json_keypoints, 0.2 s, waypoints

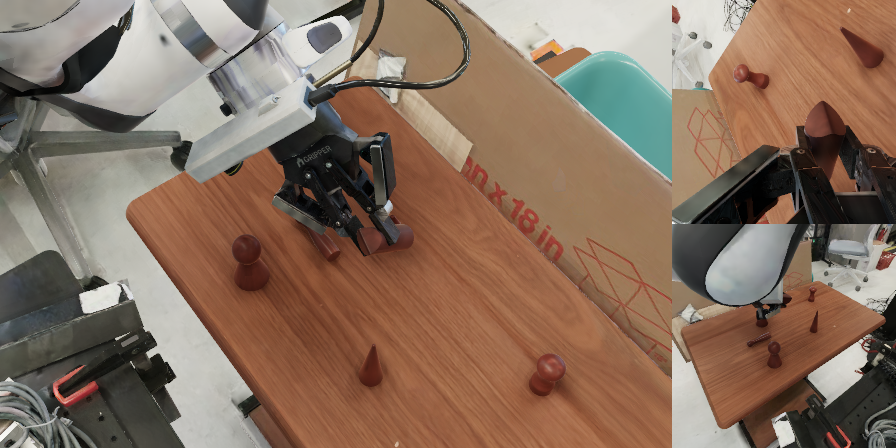R 587 70 104, 17 -75 -64, -64 41 -65, 27. Camera 326 -242 769, 30 44 -85, 83 -56 0
{"arm": {"points": [566.6, 160.0, 181.0, 601.6, 60.7, 118.9, 571.8, 79.9, 88.8]}}

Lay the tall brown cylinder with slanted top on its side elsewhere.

{"arm": {"points": [555.3, 114.2, 199.8, 573.1, 23.0, 123.2, 569.1, 36.4, 108.9]}}
